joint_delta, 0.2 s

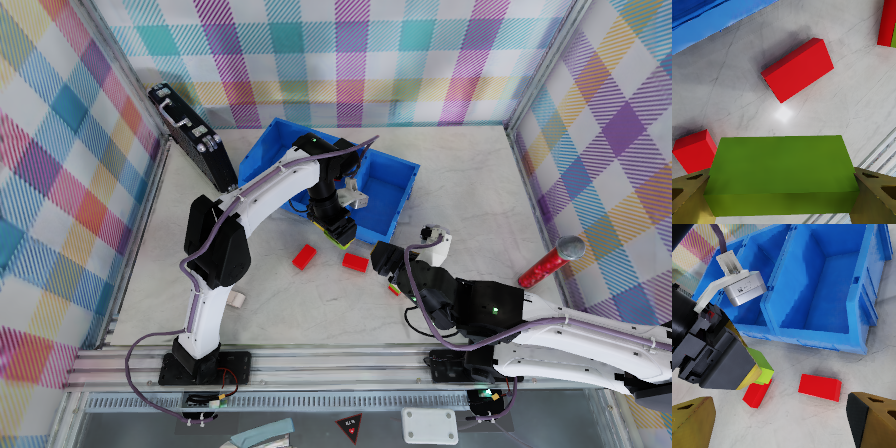R joints 70 47 41 -33 41 68, 188 -113 222, 82 32 -48, 0 -83 -56, 70. L joints -40 124 115 -85 17 9, 277 8 128, -24 -18 -96, -72 -63 30, 63. Camera -109 -2 852, 50 1 -87, -1 -100 -1

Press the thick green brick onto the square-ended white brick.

R567604443739695573501 L529475477518589382459
